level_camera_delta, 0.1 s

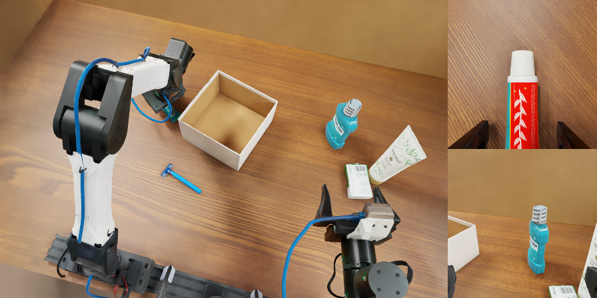R 251 621 200, 8 4 100, 100 -3 -8, 97. L -178 803 539, -31 88 34, 75 1 66, 52. Camera 823, 0 90 43, 100 -1 0

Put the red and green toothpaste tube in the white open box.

R500500500 L502501501499501498499
